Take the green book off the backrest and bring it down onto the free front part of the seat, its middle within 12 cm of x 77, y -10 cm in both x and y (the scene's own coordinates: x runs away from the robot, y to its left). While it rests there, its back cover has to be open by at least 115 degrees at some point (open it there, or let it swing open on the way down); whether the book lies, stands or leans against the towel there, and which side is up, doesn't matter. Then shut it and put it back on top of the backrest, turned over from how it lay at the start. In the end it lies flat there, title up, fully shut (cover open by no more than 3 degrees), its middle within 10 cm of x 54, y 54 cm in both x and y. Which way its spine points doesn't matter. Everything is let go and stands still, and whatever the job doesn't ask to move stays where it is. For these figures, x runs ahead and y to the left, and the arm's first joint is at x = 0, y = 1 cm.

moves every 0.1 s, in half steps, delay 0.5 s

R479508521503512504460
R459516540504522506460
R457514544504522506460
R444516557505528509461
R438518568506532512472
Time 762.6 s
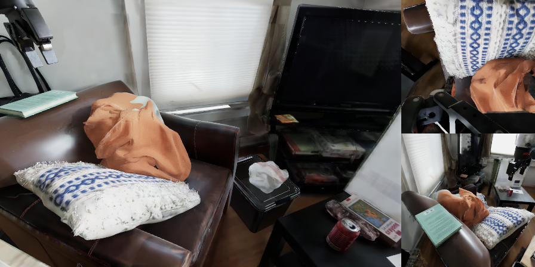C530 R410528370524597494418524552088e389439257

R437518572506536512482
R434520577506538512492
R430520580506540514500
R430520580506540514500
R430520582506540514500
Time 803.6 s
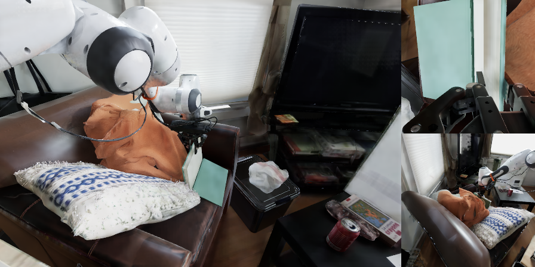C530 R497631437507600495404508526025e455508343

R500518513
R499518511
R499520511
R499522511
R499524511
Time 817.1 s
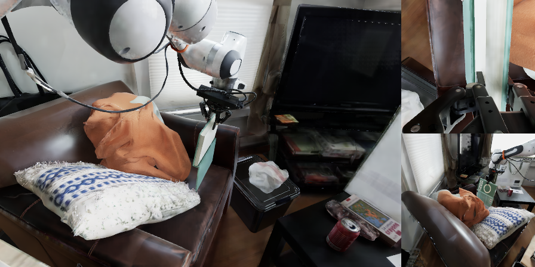C530 R513591427482598508409480536025e467488324

R425386453519494538490e487430436
R423380447519494538490e483430434
R406380446520494541490
R385368444523496549490
R405392452519496538490
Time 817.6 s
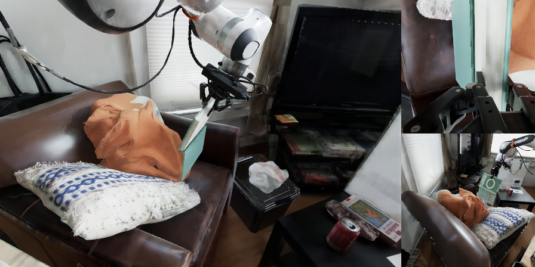C530 R506571419458590515417456534025e470479312

R394398449519498538490
R378400448521500539490
R366406451521500539490
R369416450518500536490
R375428451517500530490
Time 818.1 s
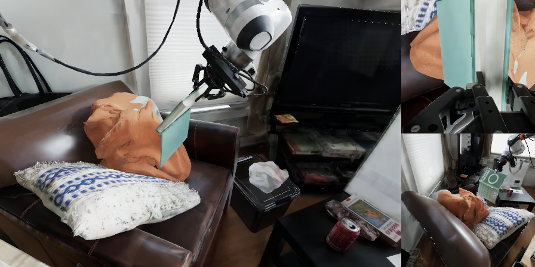C530 R495554412437574524432432528025e470471301

R401444461514500522490
R401450466513502519490
R399452469513504519490e436434471
R391452472514506522490
R409460476512506517490
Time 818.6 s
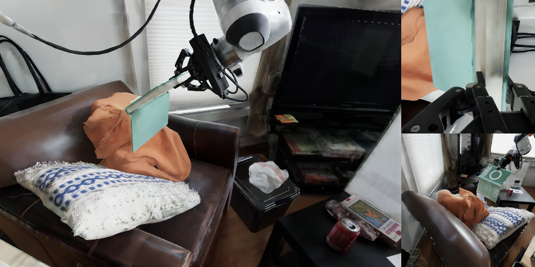C530 R478541405422554531450416521025e468464291

R408464478511506514490
R406466479511508514490
R396464481512510517490
R413472482510510511490
R412478484508510511490
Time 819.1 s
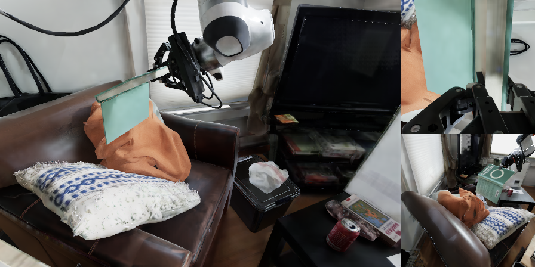C530 R462535401415541533463409516025e463458285

R409482487509512509490
R399480489510512511490
R418486491507510508490
R417492493506510505490e405448517
R415494497506512505490e396448523
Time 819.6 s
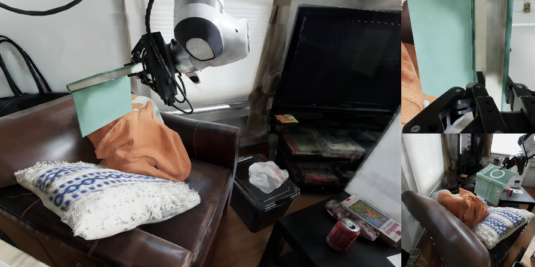C530 R446532398412530536473405513025e456452281

R405494499506514505490
R421498498505512503490
R421506498502512501490
R420510501502512501490
R411510504504512502490
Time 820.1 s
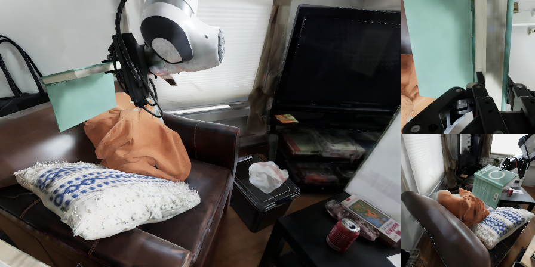C530 R431529397411523539480403510025e448446281

R430512502504510502490
R429518504504512502490
R430516511505514504490
R420508515506516505490
R435496511507512508490
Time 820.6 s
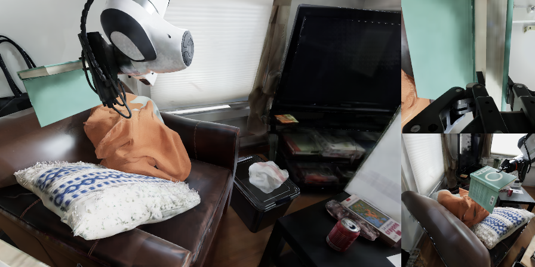C530 R414528398412520544482402509025e434440283

R431496514509512509490
R431498518511512510490
R422506524509514509490
R435506520508512506490e497500510
R433516523507510503490e477498529
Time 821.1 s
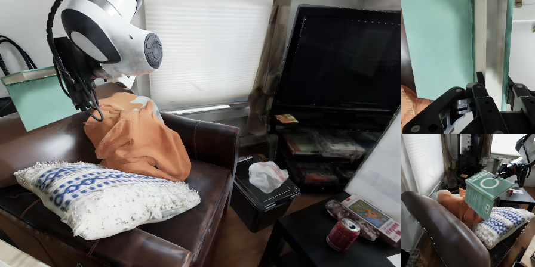C530 R399533399414523546480403512025e427438284

R434524530507510503490
R428532539507510503490
R427546545506508501490
R430556548506508496490e315512602
R438560555505506494490e298526602
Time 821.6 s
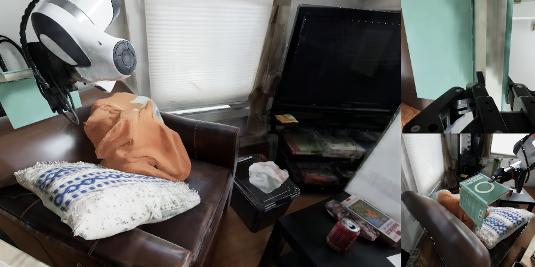C530 R386535402416521549482402511025e425438286

R444564562507506490490
R446570565508504488490
R453580562504506487490
R457592557502506486490
R461600554502506487490
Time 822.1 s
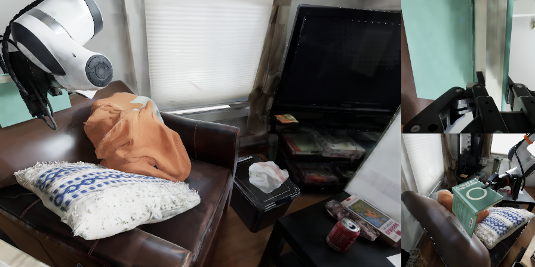C530 R371540406417517553487401510025e411438296

R471578551503506493490
R473568556505506498490
R473564560506506501490
R486546553505506503490e436562549
R483550554505506503490e437568547
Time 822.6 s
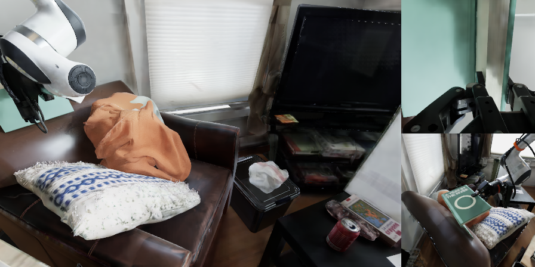C530 R358549415418519554484402509025e386444307

R479554557505506503490
R487542549505508504490
R485544549502506505490
R491540547502508505490
R494534546504508506490
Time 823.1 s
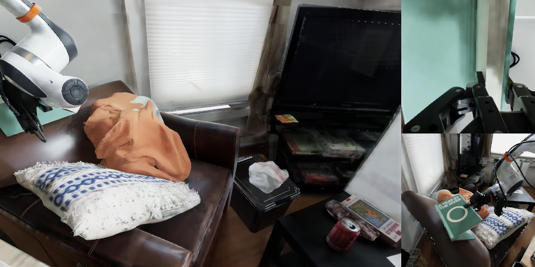C530 R349561420418522553480402508025e370454316

R497532543504508506490
R501528540504508506490
R506524538504508506490
R510518534504508506490
R513514533504508506490
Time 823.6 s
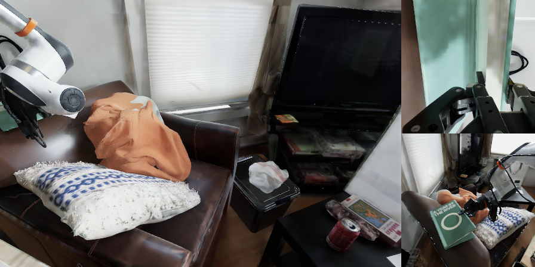C530 R342570424418523553479403508025e363462320

R514512531505510509490
R512512530505510509490
R512514530504510506490
R515512529504508506490
R518510527504508506490
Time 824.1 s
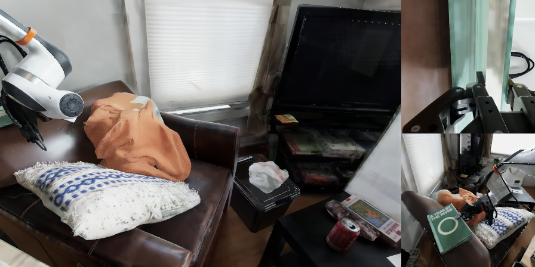C530 R338575427418523552478403508025e359467323

R520508523504508506490
R523508522504510506490
R523506522503510504490
R523506522503510504490
R522506519503508504490
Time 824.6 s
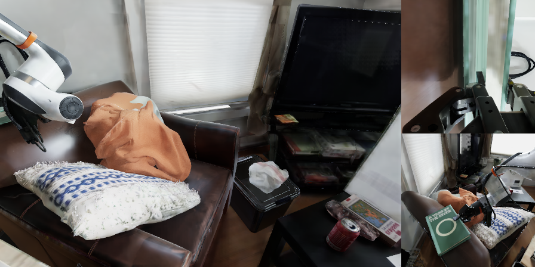C530 R337577428418522553479403508025e358469324

R518506513502506501490
R514504509
R507504503
R503504499
hold
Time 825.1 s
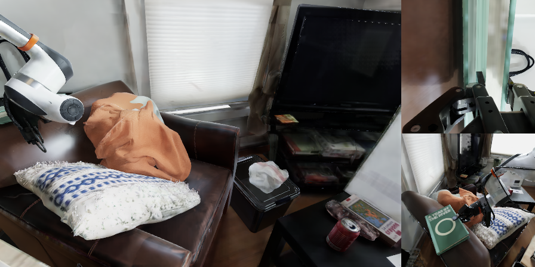C530 R337577430419520554481402508025e358470325

hold
hold
hold
hold
hold
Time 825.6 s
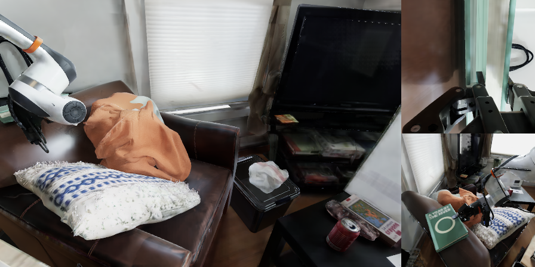C530 R339578432420519556482402507025e359471326

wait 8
R498496499495500493519
R495492502489500486519
R492488503484500479519
R491486500479498474510
R501494494476498475500
R508496488477498478500
R521494479478498485500
R532492471481496489500
R548482456485496495500
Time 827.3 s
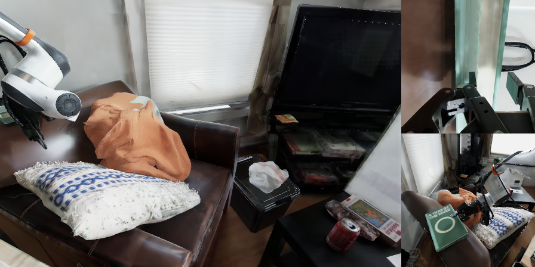C530 R338576433423527557474404510043e358469323

R560474445487496500500
R567446435489498504500e548436461
R565418429492498507500e566418445
R556400425493496510500
R546398422492494512500
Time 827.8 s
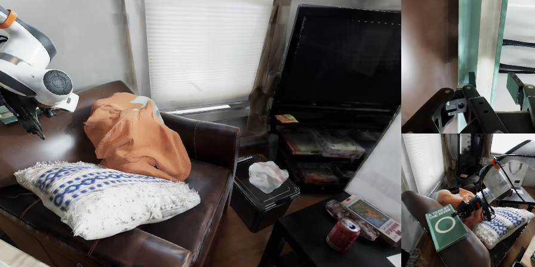C530 R342577432429544555459410518043e358464317

R537410427491494514500
R530422432491496514500
R511448445491496514500
R494470457492494512500e560466471
R485488466493492510500e531484486
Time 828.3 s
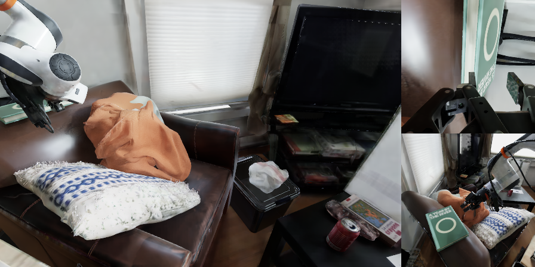C530 R357567425432547555456413520043e365455311

R484500474493492505500
R486504478494492504500
R487504481494492504500
R492500485494494504500
R494496490496496505500
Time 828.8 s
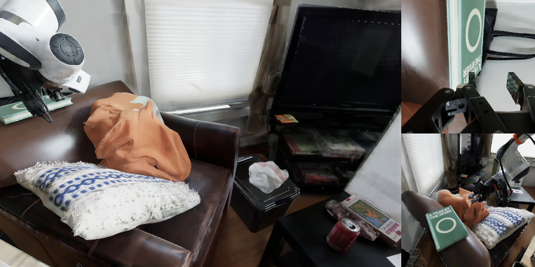C530 R364555419430545556459411521043e380443302

R495496496
R496496498
hold
hold
hold
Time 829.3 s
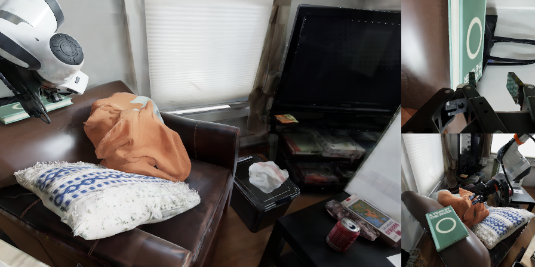C530 R362556416429546553459412521043e381443302

hold
hold
hold
hold
hold
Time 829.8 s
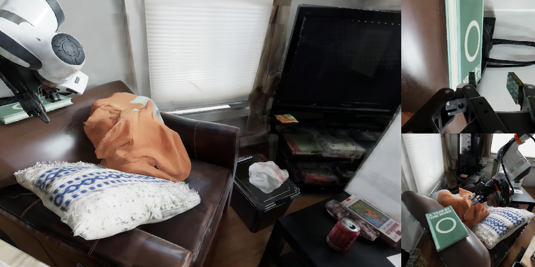C530 R362556416428545552460411522043e381443302

hold
hold
hold
hold
hold
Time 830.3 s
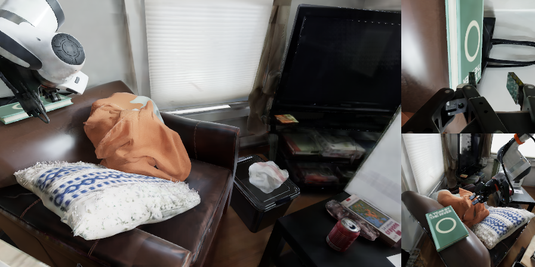C530 R362556416428545552460411522043e381443302

hold
hold
hold
hold
hold
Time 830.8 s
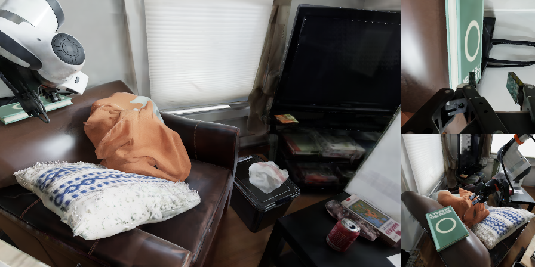C530 R362556416428545552460411522043e381443302

done
